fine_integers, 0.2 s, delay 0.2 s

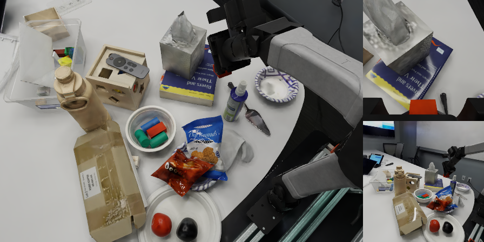R 357 -103 171, 59 -20 -78, -31 -95 2, 38. Camera 102 268 701, 34 -29 -89, -64 -77 0
35671,-10292,17104,28263,-4341,9809,3803

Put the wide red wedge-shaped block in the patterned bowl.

34417,-16852,17310,27630,-4851,10904,2782
